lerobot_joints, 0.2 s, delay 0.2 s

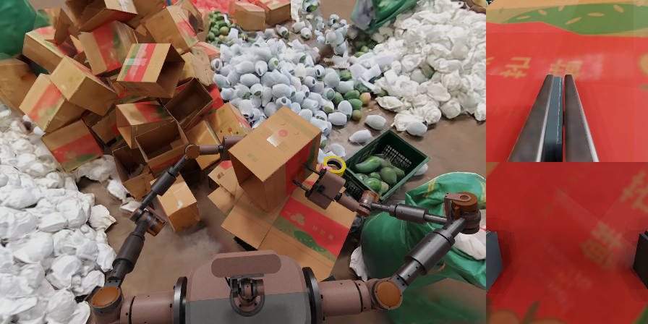R joints 7 32 -42 -105 71 -52 -36, 466 -251 972, 50 83 27, 48 -52 71, 70. L joints -148 -92 138 -68 -92 45 -38, 634 -91 951, 15 -97 -19, -3 -19 98, 0. Camera -119 12 1940, 56 -3 -83, -6 -100 -1
{"right_j1.pos": 7.3, "right_j2.pos": 32.3, "right_j3.pos": -41.9, "right_j4.pos": -104.8, "right_j5.pos": 71.1, "right_j6.pos": -51.9, "right_j7.pos": -36.4, "right_grip.pos": 90, "left_j1.pos": -147.8, "left_j2.pos": -91.5, "left_j3.pos": 137.8, "left_j4.pos": -68.0, "left_j5.pos": -92.1, "left_j6.pos": 45.4, "left_j7.pos": -38.2, "left_grip.pos": 0}

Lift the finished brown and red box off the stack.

{"right_j1.pos": 2.7, "right_j2.pos": 35.0, "right_j3.pos": -39.9, "right_j4.pos": -104.0, "right_j5.pos": 75.9, "right_j6.pos": -53.0, "right_j7.pos": -36.8, "right_grip.pos": 90, "left_j1.pos": -147.8, "left_j2.pos": -92.3, "left_j3.pos": 135.9, "left_j4.pos": -64.6, "left_j5.pos": -94.6, "left_j6.pos": 47.7, "left_j7.pos": -36.7, "left_grip.pos": 0}
